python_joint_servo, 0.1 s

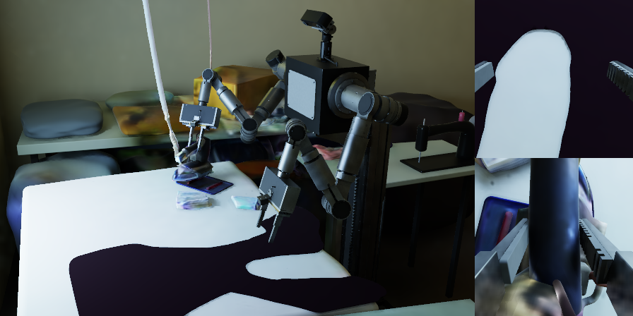R joints 142 -113 -47 -112 -27 131 -88, 415 -292 154, 32 33 -89, 71 -70 0, 35. L joints -109 -84 106 -134 -9 134 -22, 392 397 115, 29 -1 -96, -2 -100 0, 92. Camera 949 1673 850, -32 -88 -34, -94 34 0
right.servo_j([2.473, -1.977, -0.826, -1.958, -0.480, 2.290, -1.528])
right.gripper.move(0.035)
left.servo_j([-1.907, -1.470, 1.854, -2.331, -0.163, 2.335, -0.380])
left.gripper.move(0.092)

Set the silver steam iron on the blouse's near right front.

right.servo_j([2.505, -1.968, -0.843, -1.976, -0.492, 2.326, -1.526])
right.gripper.move(0.000)
